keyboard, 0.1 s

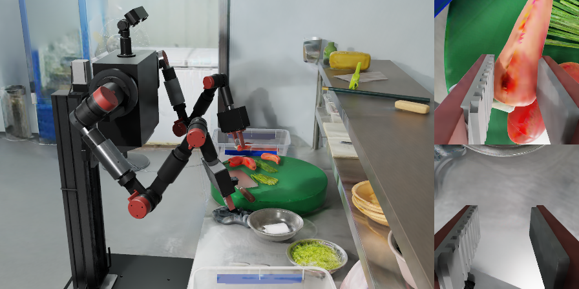R 39 731 1448, 32 94 11, 32 0 -95, 29. L 100 737 2017, 27 92 -27, 65 -38 -66, 22. Camera 875, 0 34 94, 100 0 0

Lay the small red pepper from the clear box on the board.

R> x1 L> d1 f10 s4 q1 x4
